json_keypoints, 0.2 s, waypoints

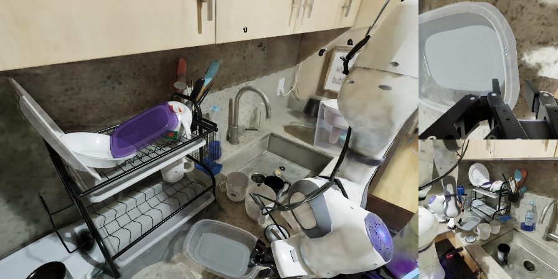R 319 292 39, 51 8 -85, -85 -13 -52, 34. Camera 221 597 638, 57 -64 -52, -75 -66 -1
{"arm": {"points": [257.6, 282.7, 141.3, 342.1, 295.8, 52.8, 296.2, 289.0, 24.7]}}

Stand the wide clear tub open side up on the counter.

{"arm": {"points": [244.0, 277.3, 198.9, 330.2, 290.4, 112.3, 285.7, 283.1, 83.4]}}
